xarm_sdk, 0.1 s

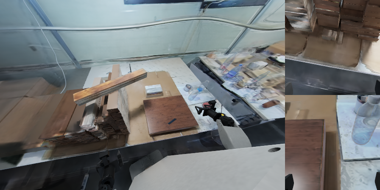R 292 -613 184, 85 -24 -48, -27 -96 -1, 89. L 275 202 181, 70 -6 -71, -9 -100 0, 89. Base. Head -25 52. Camera 179 26 824, 57 -26 -78, -42 -91 0
right.set_servo_cartesian([292.0, -612.6, 184.2, -178.9, -61.4, -16.9])
right.set_gripper_position(839)
left.set_servo_cartesian([275.1, 202.2, 180.9, 179.8, -44.9, -4.8])
left.set_gripper_position(844)
base.move(0.0, 0.0, 0.0)
head.move(-24.9, 51.6)

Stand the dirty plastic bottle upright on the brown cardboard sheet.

right.set_servo_cartesian([320.6, -662.5, 171.5, -179.8, -62.6, -16.5])
left.set_servo_cartesian([275.2, 202.2, 180.8, 179.8, -45.0, -4.9])
head.move(-24.9, 51.5)
